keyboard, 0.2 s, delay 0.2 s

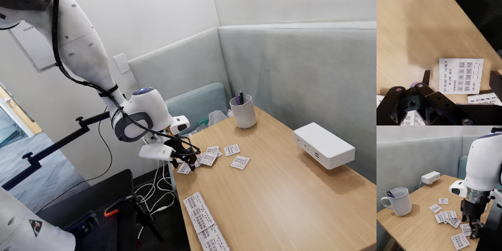R -210 494 559, 0 100 1, -87 0 49, 77. Camera 503, -19 49 85, 93 37 0

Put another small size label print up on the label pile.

> r1 x4
